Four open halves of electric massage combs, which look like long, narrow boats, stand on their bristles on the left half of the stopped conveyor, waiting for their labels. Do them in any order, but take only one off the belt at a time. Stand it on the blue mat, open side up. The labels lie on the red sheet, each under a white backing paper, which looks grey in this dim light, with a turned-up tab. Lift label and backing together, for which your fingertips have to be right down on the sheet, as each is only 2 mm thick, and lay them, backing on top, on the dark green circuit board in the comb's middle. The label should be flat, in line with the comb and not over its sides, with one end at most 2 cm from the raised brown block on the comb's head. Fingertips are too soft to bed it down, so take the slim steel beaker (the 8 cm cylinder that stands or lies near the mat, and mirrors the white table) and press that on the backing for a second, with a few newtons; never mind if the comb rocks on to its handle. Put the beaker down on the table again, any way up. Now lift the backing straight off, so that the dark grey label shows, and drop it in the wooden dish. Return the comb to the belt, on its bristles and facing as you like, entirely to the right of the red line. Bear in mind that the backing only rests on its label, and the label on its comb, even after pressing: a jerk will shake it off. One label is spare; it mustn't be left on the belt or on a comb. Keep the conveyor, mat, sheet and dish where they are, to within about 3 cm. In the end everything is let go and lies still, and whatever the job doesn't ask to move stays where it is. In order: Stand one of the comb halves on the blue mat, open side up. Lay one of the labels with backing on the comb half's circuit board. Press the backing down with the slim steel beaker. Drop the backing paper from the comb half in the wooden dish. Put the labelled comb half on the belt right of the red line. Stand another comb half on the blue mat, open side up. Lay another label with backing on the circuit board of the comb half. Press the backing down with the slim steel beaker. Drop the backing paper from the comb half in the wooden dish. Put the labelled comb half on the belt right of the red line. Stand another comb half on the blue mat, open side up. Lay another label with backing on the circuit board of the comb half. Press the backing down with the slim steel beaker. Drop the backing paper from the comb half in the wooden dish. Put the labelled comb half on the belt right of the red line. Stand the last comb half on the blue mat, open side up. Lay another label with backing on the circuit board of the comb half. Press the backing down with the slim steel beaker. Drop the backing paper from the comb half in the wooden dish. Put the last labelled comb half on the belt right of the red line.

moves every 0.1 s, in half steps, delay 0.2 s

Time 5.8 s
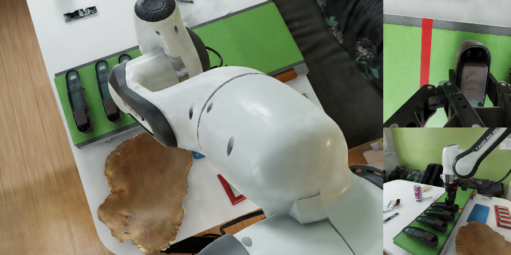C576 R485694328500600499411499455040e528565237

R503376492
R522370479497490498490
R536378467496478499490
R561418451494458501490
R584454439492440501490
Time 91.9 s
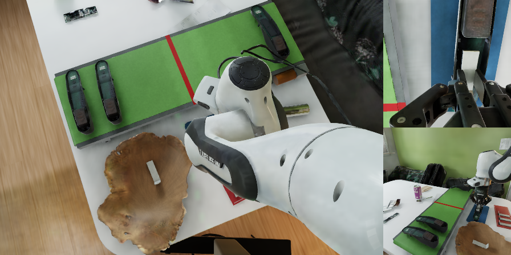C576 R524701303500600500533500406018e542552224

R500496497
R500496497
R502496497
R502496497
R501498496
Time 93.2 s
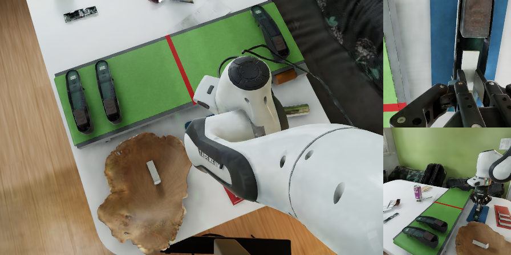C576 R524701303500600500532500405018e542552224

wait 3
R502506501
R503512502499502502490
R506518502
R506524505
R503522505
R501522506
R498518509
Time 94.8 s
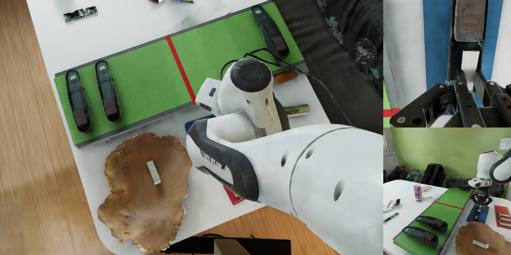C576 R525703301500600498532498405018e542552225

R500502510
R499500507
hold
hold
hold
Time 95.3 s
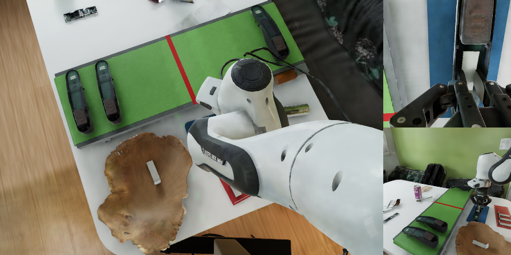C576 R525704303500600499531499405018e542553226

hold
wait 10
R500498497500500500514
R500498497500500500514
R500498497500500500514
R500498497500500500507
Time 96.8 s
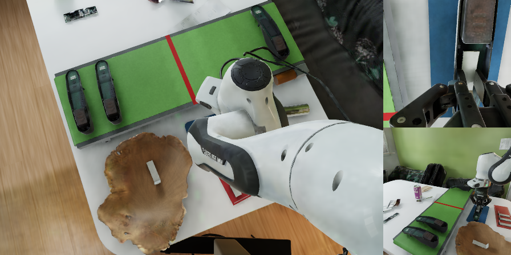C576 R525704303500600499532500405021e542553226

R500478497
R501458496
R510434497500502500500
R520414498498504499500
R532422498498542499500
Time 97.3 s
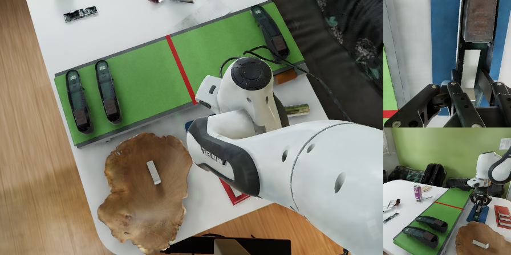C576 R525702304499600500532500405032e543553225

R542436498497576500500
R552462498497604500508
R561480500497616500508
R566492504497622500510
R565494505496624502500
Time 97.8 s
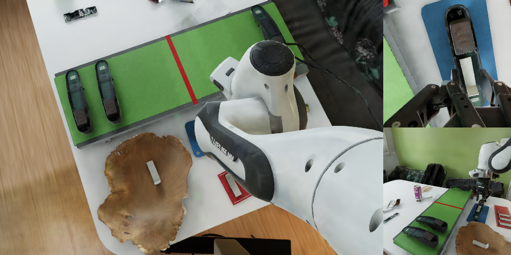C576 R532691306500600501496501400037e543548219

R560494511496626502507
R559492519497626500500
R557494522497626500507
R557496525498626503500
R556500526498626503507
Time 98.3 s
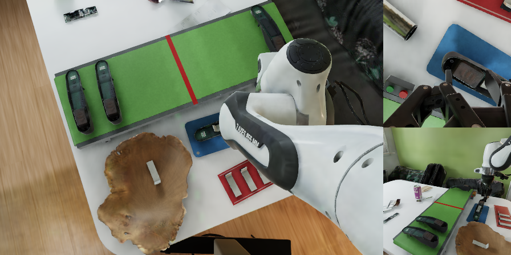C576 R547691307500600501427501432048e544548219

R559502526496626502500
R559504529496626502507
R559506529496626502500
R558506530496626502507
R559506531496626502500
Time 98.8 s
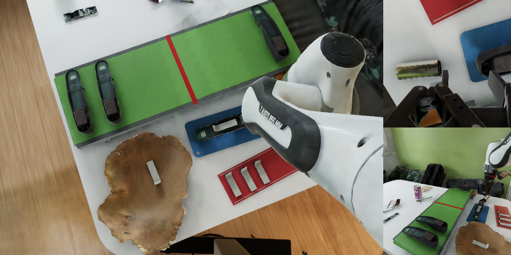C576 R560690310501600501400500505057e545549220

R559504531498626503507
R559504531498626503500
R556510529498626503507
R552514528496624502500
R540532527496598502500
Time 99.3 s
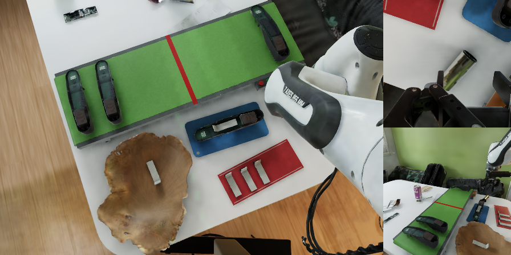C576 R574690313500600502434499576067e546552224

R530550526496574502500
R515564522496544502500
R507570521496524502500
R501552521499514502500
R500532520500508500500
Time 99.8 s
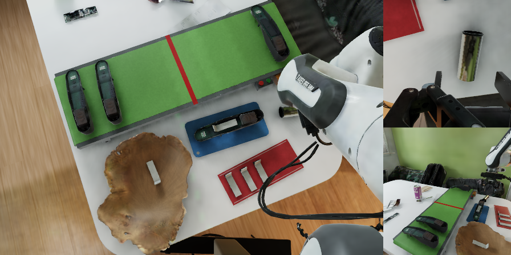C576 R581697315500600500480500598071e546557230

R497512520502506501500
R494502521
R495498519
R494500518
R494502513
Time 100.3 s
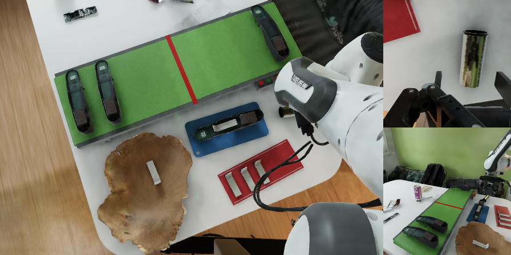C576 R582702315500600499483501598071e546561234

R494504508
R496504502
hold
hold
R502498497
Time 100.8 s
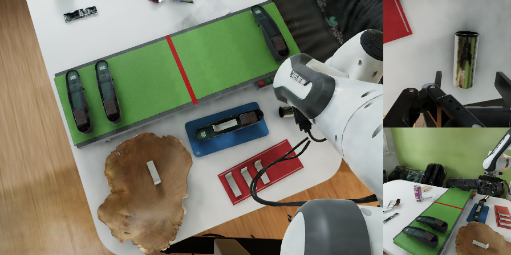C576 R581702318499600500484500599071e546562235

R502496497
R502496497
hold
hold
hold
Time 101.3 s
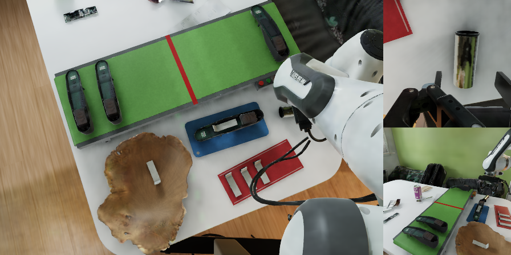C576 R581702318499600500485500599071e546562235

hold
R498512499
R498524499
R498542499
R500556500501500498500
R501560506
R501560511
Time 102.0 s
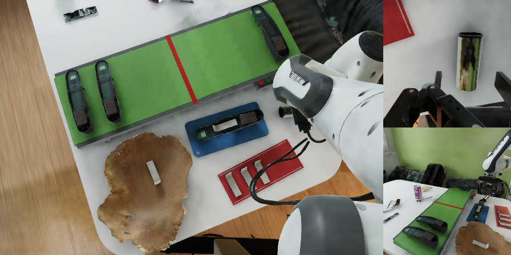C576 R581705316499600499485501599071e546563236

R502544514504500498493
R502528514504498498493
R504514514506498499486
R503506512506498499492
R501504511506500499460
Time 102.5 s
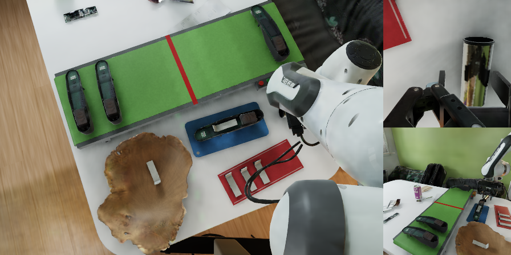C576 R581712316500600497485503599063e546567240

R503504510506500499460
R502504507504500501460
R500504503502498501460
R503502500502498501467
R501498498500498500467
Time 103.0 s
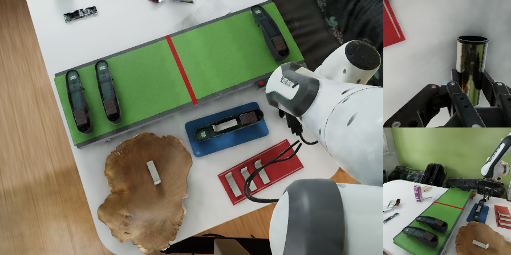C576 R581712317500600499486501599033e546568240

R501480498500498500467
R501460498
R501418498501496506490
R499380494499494512490
R480354484495490519490
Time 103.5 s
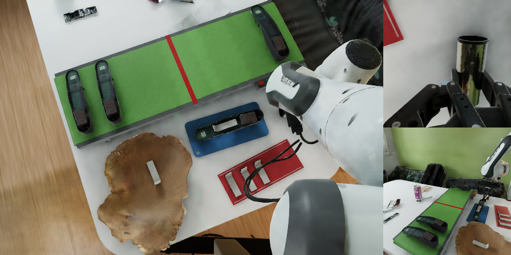C576 R581711318500600500486500599033e546566239

R463342476493486525490
R421378461492486529490
R385420452492486529490
R357462443492486529490
R344488436492486527490
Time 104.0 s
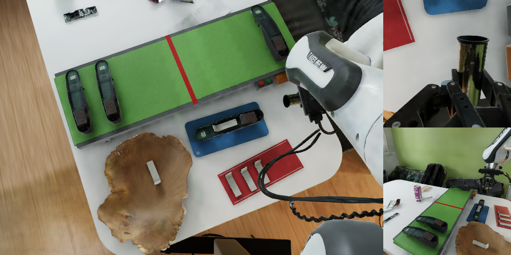C576 R575690319488599498481499598033e547557230

R345496431490486525490
R348492431491486524490
R351486434491486524490
R353482435491488524490
R379492440492490519490
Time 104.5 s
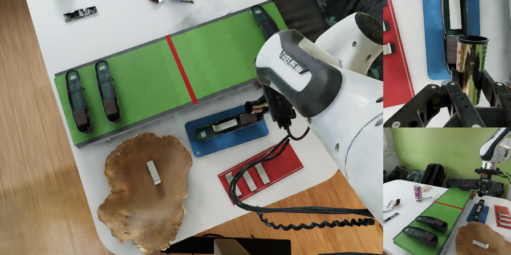C576 R547689312472596493474500597033e544553226

R402504446494490518490
R443520455496492512490
R472534465497496508490
R493528477
R500520484
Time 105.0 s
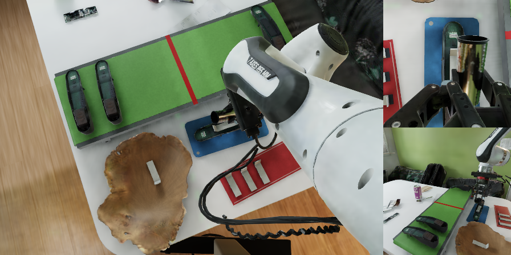C576 R526691306462592488469500595033e541552225

R501510488
R502502491
R502500491
R502500491
R502500491
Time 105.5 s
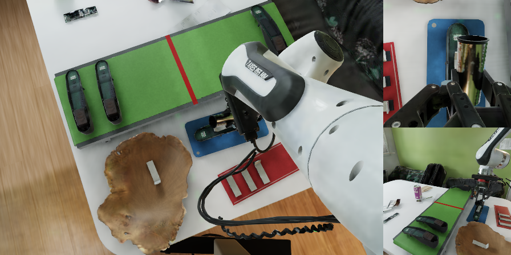C576 R525694304461591487469500595033e541553226

R501498493
R501496496
R500494497
R500494497
R500494497
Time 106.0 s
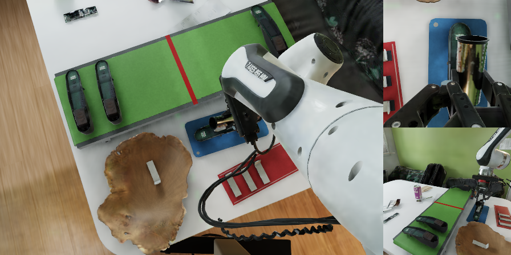C576 R525694304461591487468500595033e541553226

R500496497
hold
hold
hold
hold
hold
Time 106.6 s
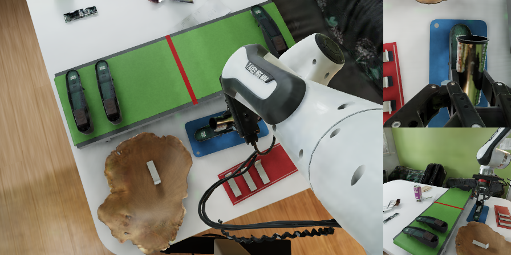C576 R525694303461591487468500595033e541553225

R500508503
R500516503
R499522502
R499530502
R500534503
R499538504
R498532506
R498526506
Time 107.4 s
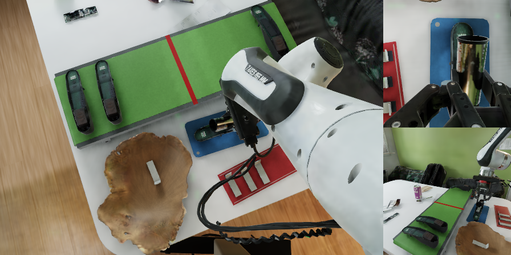C576 R525696303461591487469500595033e541553226

R498518509
R498514509
R498514509
R498514509
R498514509
R500514510
R500514510
R501514508
R501514508
R501514508
R501514508
R501514508
R501514508
R501514508
R501514508
R501514508
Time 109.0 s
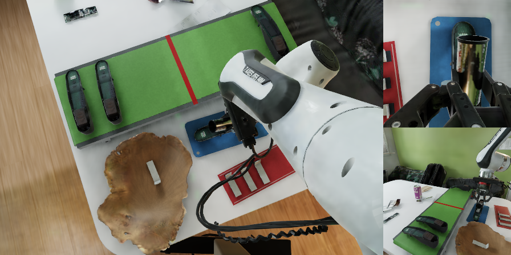C576 R525698302461591487468500595033e541554227

R501514508
R501514508
R501494508
R501476508
R514448511500500497490
R525420510499500494490
R567424515501500486490
R608438519502500478490
R635460520504502472490
R646478521504502470490
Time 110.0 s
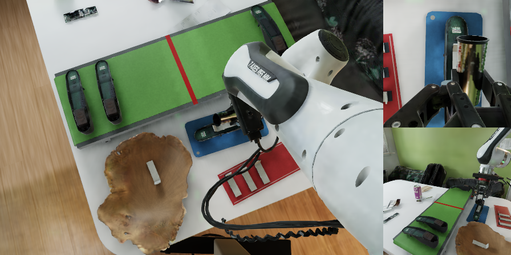C576 R530691307465593490467497594033e541552225

R650488526505502468490
R648492532505504468490
R647496537506504467490
R649500541506504467490
R637518539505502468490
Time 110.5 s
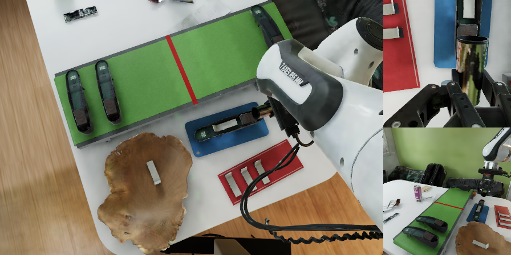C576 R557688311482598495467498594033e544552224

R628536537505502471490
R589566529502504478490
R555590521500504487490
R527590514499502492490
R516580512
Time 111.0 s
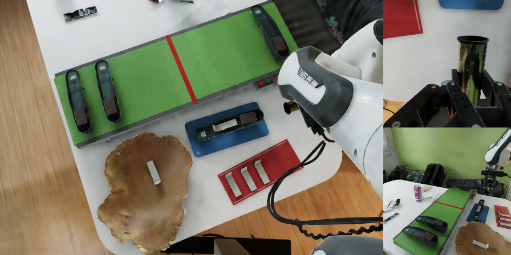C576 R579693316497600500467499595033e547556229

R507562513
R506548515
R506532515
R506522515
R506516515
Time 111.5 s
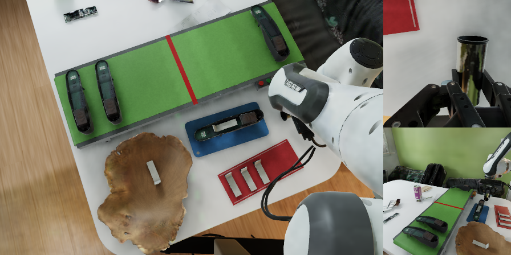C576 R580708316500600500467501595033e548564237

R506514512
R506508512
R504504511
R504500511
R504496511
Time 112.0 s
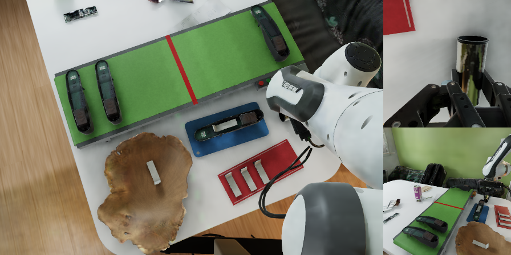C576 R581712317500600500468501595033e548566239

R504496511
R504496508
R502498504
hold
hold
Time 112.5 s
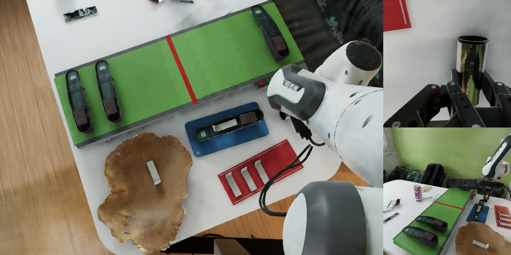C576 R581712318500600501468500595033e549567239

hold
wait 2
R500498497497500500529
R500498497497500500529
R500498497498500499529
R501498498500500500522
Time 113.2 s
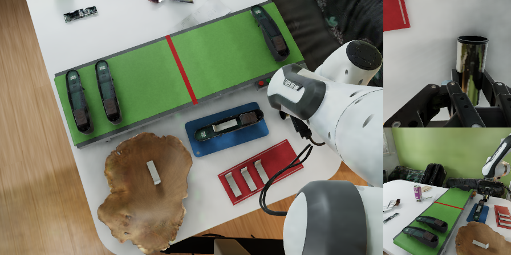C576 R581712318500600500468500595037e549567239

R501476498500500500513
R501454498
R501406496
R501362493
R458356479
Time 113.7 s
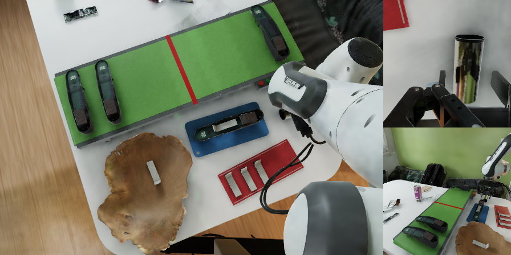C576 R581710319500600500468500595062e548566238

R412366463
R359414443
R329456426
R319484416
R321494417
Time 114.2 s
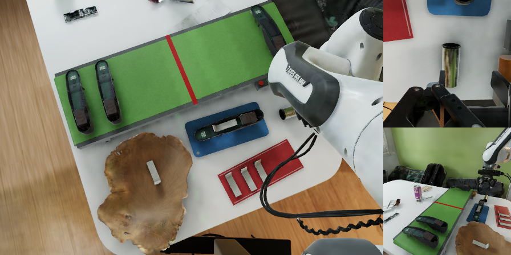C576 R570689319498600500467499594062e544554227

R327494422501504496500
R330492428504504495500
R346494434505504497500
R357498439505504497500
R405524453505504497500
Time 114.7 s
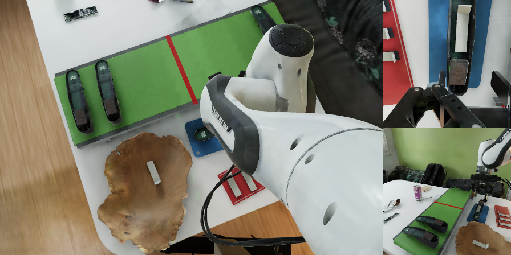C576 R534689308499600497466502594062e534549219

R446548468505504497500
R483562479505504497500
R503570490505504497500
R505566494504504498500
R502560497
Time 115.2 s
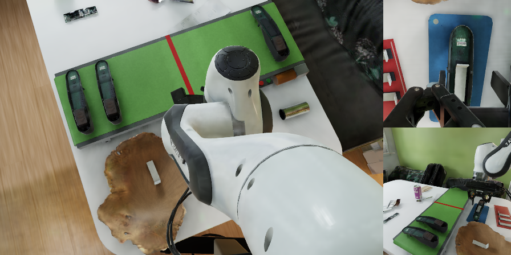C576 R518694301500600498466502594062e529549218

R498540499
R497522500504504501500
R495508503504504501500
R495502503504504501500
R495500503504504501500
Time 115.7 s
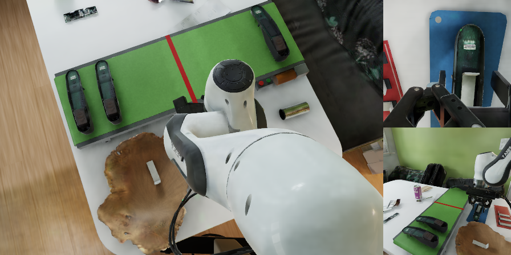C576 R519703300501600498466503594062e528552223

R495502503504504501500
R496502502
R497502498
R498504496
R501502496
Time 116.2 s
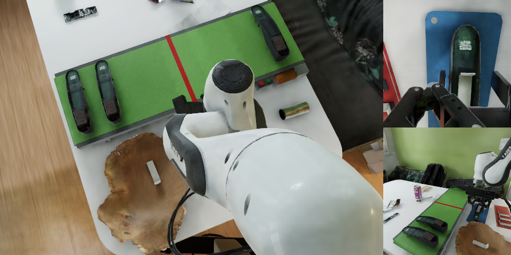C576 R518702301501600499468501595062e528553223

R501502496
hold
hold
hold
hold
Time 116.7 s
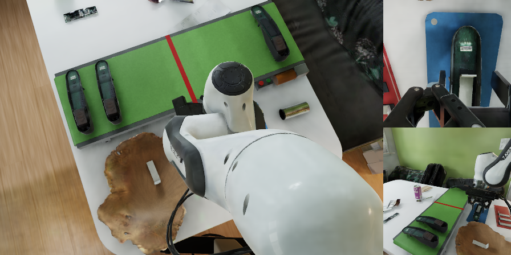C576 R518703301501600500468501595062e528553223

hold
R500498500500500500460
R500498500500500500460
R500498500500500500460
R500498500500500500460
R500496500500500500460
R500496500500500500469
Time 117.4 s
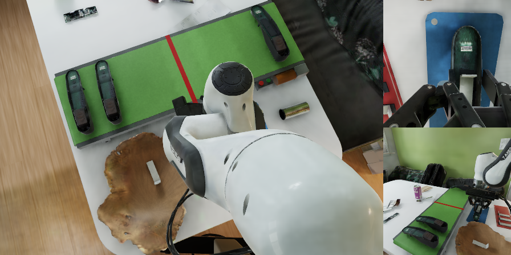C576 R518703301501600500468501595036e528553223

R500494500500500500478
R500494500500500500482
R500476500500500500482
R500460500500500500482
R501438498500492500490
R502424494498486499490
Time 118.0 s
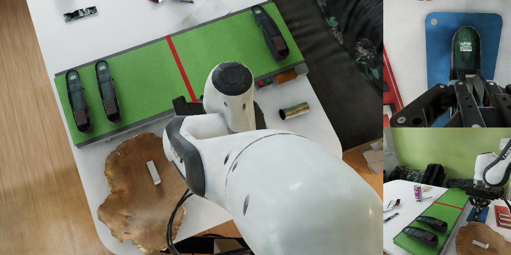C576 R518702301500600500468500595018e528552223

R492418478498462499490
R482420465497440498490
R457444438497424498490
R438468420497418498490
R425486408497414498490
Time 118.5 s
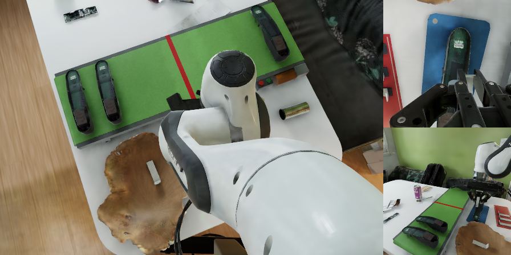C576 R515691301499600502453498588018e530547216

R422496405497412498490
R421498410500412497490
R420498414500412497490
R420496417502412497490
R421496420502412497490
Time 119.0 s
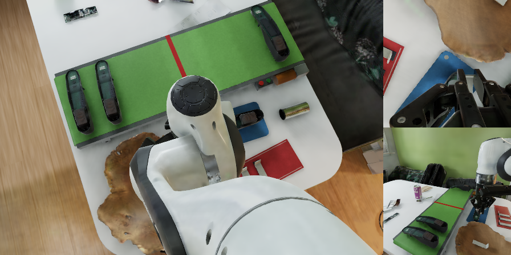C576 R499690286499600499415500553018e529543208

R421496420504412498490
R419496421503410500490
R424500425503410500490
R426504429503412500490
R442528441504426498490
